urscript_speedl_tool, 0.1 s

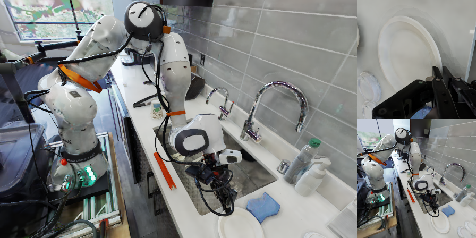R 201 607 330, 26 80 -54, -35 60 72, 8. Camera 811, 3 57 82, 100 -5 0

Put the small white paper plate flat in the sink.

speedl(in_tool([-0.059, 0.089, -0.123, 0.17, 0.00, 0.00]), a=5)
rq_move(254)
